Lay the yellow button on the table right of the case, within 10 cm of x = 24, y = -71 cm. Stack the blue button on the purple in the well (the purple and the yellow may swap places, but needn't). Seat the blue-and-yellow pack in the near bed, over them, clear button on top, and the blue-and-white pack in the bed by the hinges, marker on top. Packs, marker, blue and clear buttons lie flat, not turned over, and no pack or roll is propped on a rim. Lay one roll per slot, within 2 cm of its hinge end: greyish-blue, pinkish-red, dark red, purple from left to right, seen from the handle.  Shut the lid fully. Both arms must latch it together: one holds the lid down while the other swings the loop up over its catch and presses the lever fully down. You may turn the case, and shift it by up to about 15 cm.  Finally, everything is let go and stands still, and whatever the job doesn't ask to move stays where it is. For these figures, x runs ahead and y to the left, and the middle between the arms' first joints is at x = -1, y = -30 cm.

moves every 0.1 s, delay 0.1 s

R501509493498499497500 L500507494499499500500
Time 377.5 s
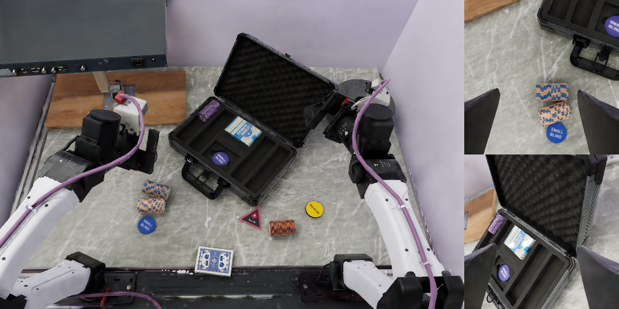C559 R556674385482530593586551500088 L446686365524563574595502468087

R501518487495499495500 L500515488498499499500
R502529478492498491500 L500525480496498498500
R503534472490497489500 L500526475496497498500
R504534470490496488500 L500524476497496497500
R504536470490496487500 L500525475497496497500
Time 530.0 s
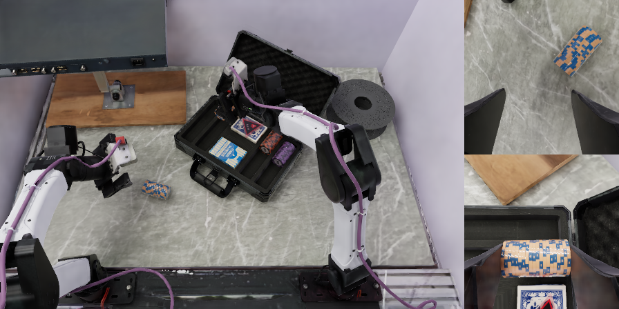C559 R495705417427541555558495581068 L435708362565563543535525410074

R499531501495499497490 L531505487498531503500
R499536501494499497490 L531505486497531503500
R499539500493499497490 L531506485497530503500
R500537500494499497490 L523503486497523501500
R499535499494499497490 L519504486496520501500
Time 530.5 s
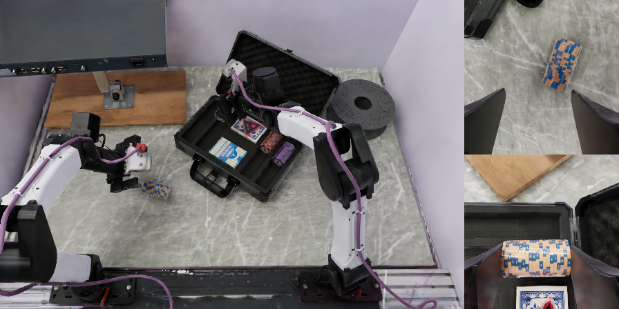C559 R495708417427543554558496581068 L445711361570569519500526403074

R499533499494499497490 L516504486496518501500
R499532499495499497490 L516504487496516501500
R500532500495499497490 L514505486496514501500
R500530499495499497490 L510506486496511501500
R500529499495499498490 L509506488496510501500
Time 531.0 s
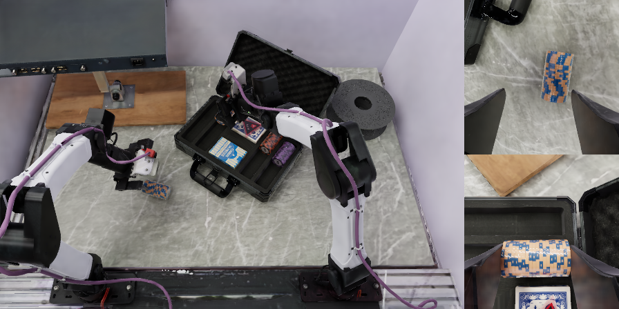C559 R495711417428545553558498581068 L449713360570571506483525405074

R500529499495499498490 L509507489496510502500
R500530499495499498490 L509508489496510502500
R499529499495499498490 L508505489496508501500
R499528499495499498490 L506503489496506501500
R499525499496499498490 L504500490496504500500
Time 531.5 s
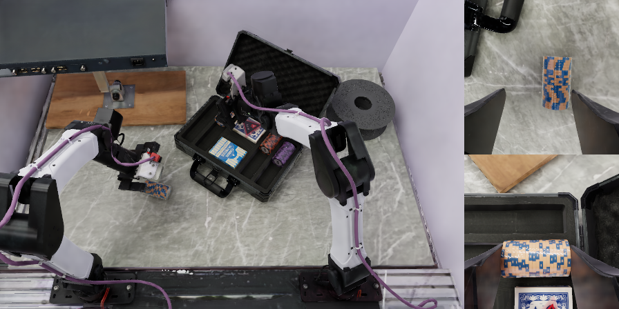C559 R495713417428546552558498581068 L451716360569573500474525407074

R499524499496499498490 L504499490496503500500
R499523499496499498490 L503500489496503500500
R499523499496499498490 L503500489495503500500
R500521499496499498490 L503500490496502500500
R500515498 L502500493497502499500
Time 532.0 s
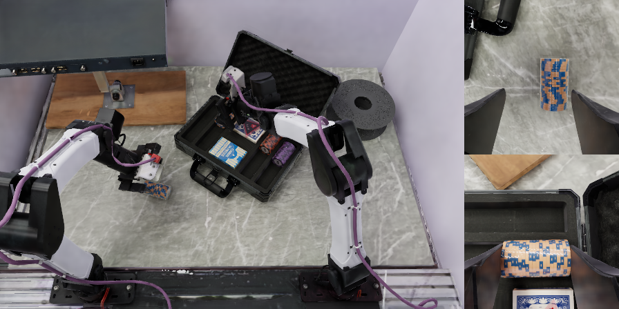C559 R495717417428547551558499582068 L452716359568573498472523407074

R500506498 L501500495
R499501498 L501500498
hold
R500501498
hold
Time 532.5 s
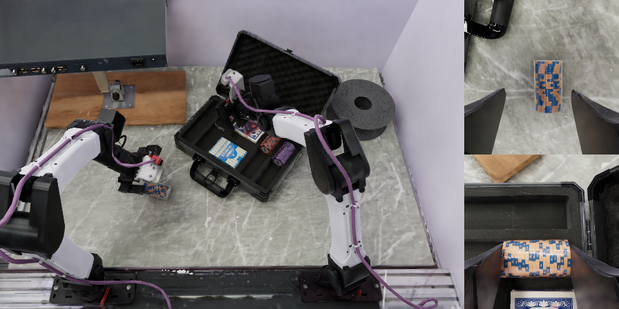C559 R495719417429549550558500582068 L452716358568573495470521407074

hold
hold
hold
hold
hold
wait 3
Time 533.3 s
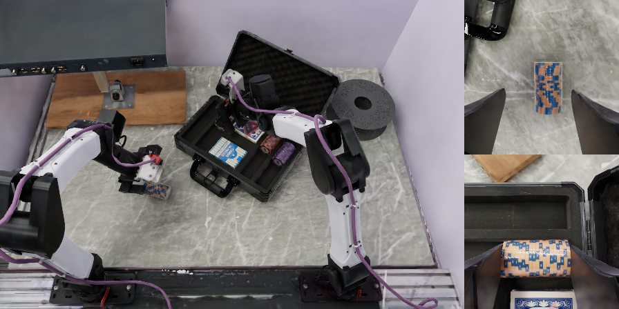C559 R495719417429549550557500582068 L453716358569572495470521407074

R500501499500500500518 L501507500497499501492
R500501499500500500518 L502513500495499501492
R500501499500500500516 L502519500492499501493
R503502502 L502522501492499501500
R504487502503502500500 L502519501493499501500
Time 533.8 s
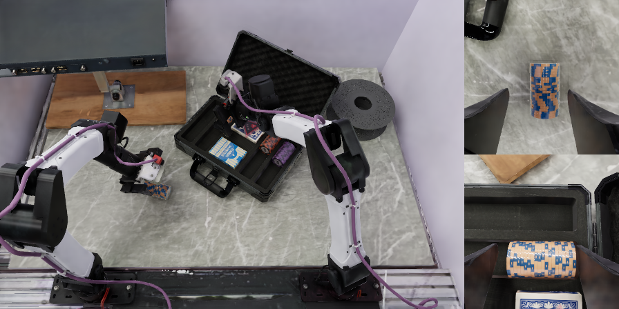C559 R494719416427548548555501583084 L453720357568572491470516406066

R504473502506502502500 L502515502494499501500
R504458502508502503500 L502512502495499501500
R504445502511502504500 L502511502495499501500
R504450501510502504500 L503507503497499501500
R510460497507503504500 L502507503497499501500
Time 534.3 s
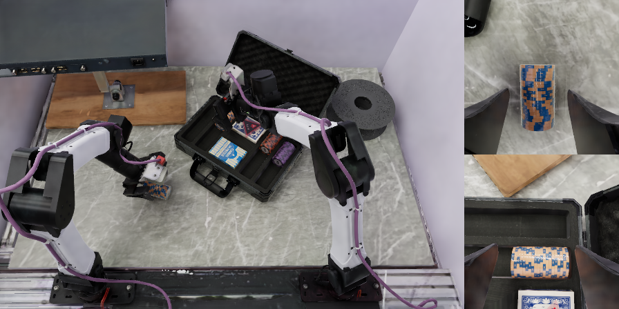C559 R493709417425543551556497583084 L453726357568572484470507405066

R516472493505504504500 L502508503496499501500
R528486485500505505500 L502511503495499501500
R538495477497506507500 L502512503494499501500
R543499474496506509500 L502508502496499501500
R543500472495506510500 L502502502
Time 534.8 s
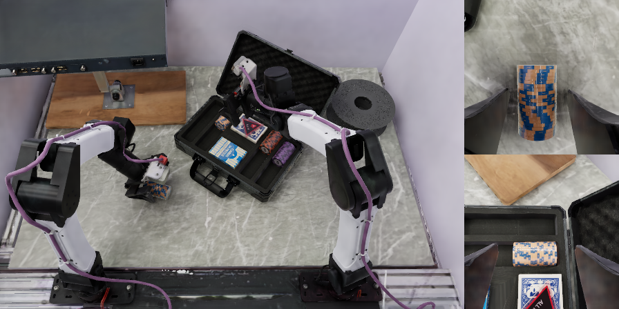C559 R501700413426535557559495580084 L453731357567571480470501405066

R532499476497504510500 L502499502
R530498475497503510500 L502498502
R530498474497503511500 L502498502
R530501474496503510500 L502498502
R533501473495503510500 L502498502
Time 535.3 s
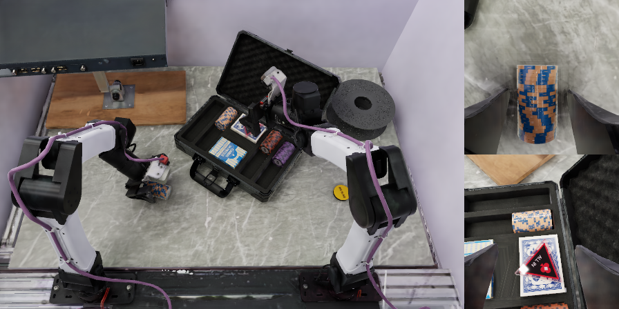C559 R515699405427530561565504576084 L453732357567571479471500404066

R533501472496503510500 L501498501
R531503471495502510500
R533504470495503510500
R533504470494503511500
R531505470494502510500
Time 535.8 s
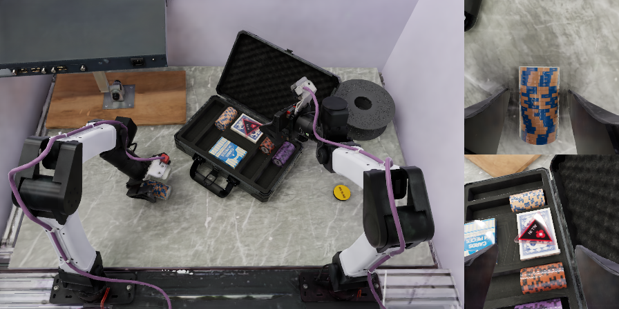C559 R529698397428523565569513571084 L453731357567571480471500404066

R532505469494502510500
R532506468494502511500
R529508468494501510500
R530509468493501511500
R530508467493501511500
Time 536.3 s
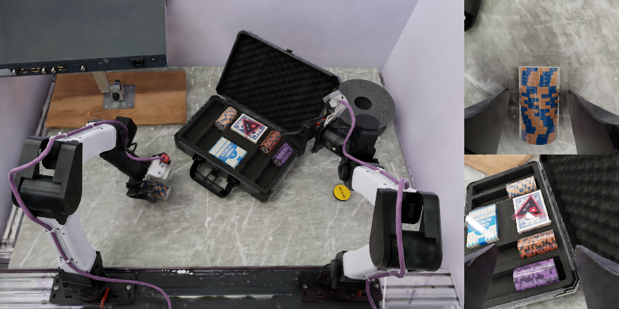C559 R544697389431517570572523566084 L453731357567571480471500404066

R526509469493500510500
R527509467493501511500
R527509467492500511500
R520511471492499510500
R517507477492499510500
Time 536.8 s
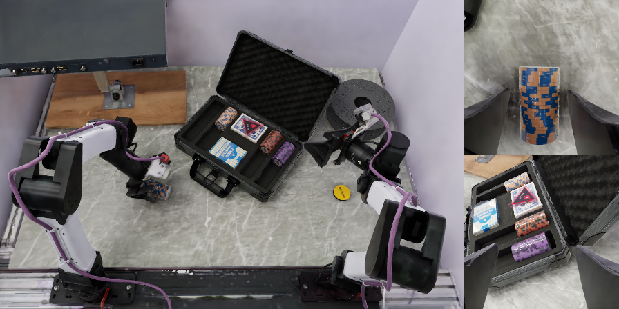C559 R559696381434512574573531561084 L453731357567571480471500404066

R514505480491499511500
R515501488490500513500
R519496496490502514500
R514492511490502514500
R513487526491502514500
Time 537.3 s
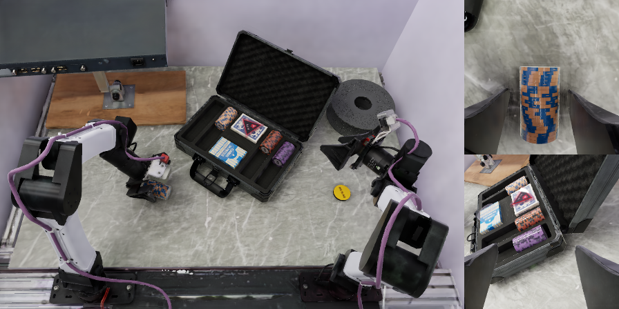C559 R567693378435508576571540557084 L453731358567572480471500404066

R509491523493502511500
R508495528493503511500
R508498532492505512500
R508499536493505511500
R508502540493506511500
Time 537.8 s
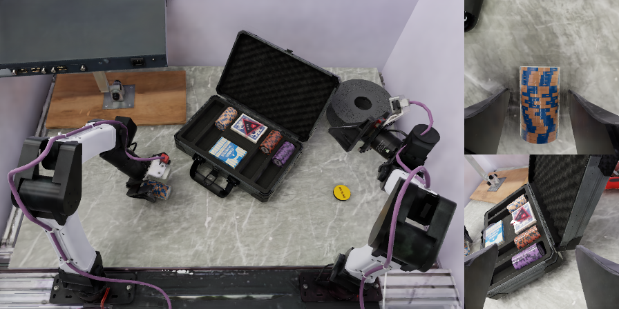C559 R572688389436504576567551554084 L453731358567572480471500404066

R508504538494506510500
R508506537494506510500
R507507530494506509500
R505510523495506507500
R504513518495505506500
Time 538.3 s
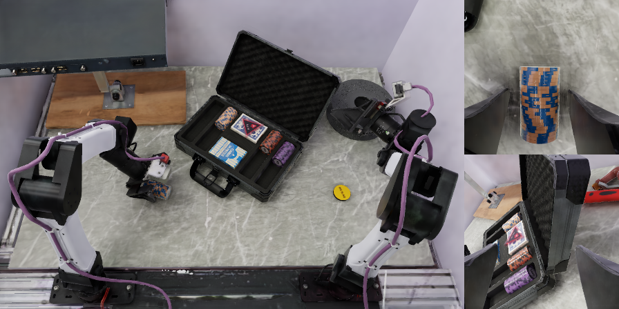C559 R574688401438502578564559549084 L453731358567572480471500404066

R503515516496504505500
R503516514496504505500
R503514513496504504500
R502512512497503503500
R502511512497503503500
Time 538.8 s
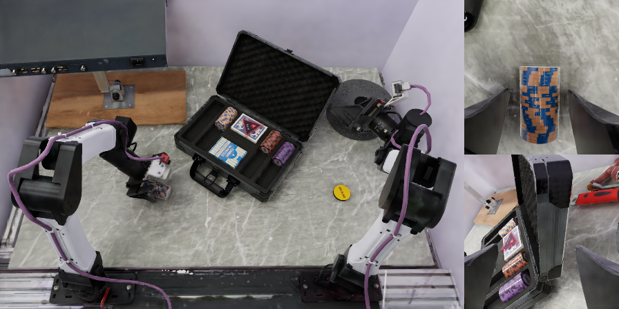C559 R575691405440501580563562547084 L453731358567572480471500404066

R502513512497503503500
R501513510496503504500
R501511508497503503500
R500508506497503503500
R500507505497503502500
